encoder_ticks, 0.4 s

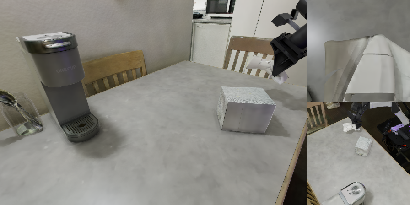R joints -35 129 122 -52 -18 -26, 448 -274 143, 57 -3 -82, -7 -100 -1, 64. Camera 373 424 360, 62 -59 -52, -70 -71 -4
1648,3510,3432,1451,1846,1753,64

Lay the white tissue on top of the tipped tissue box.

1646,3484,3437,1413,1844,1752,61
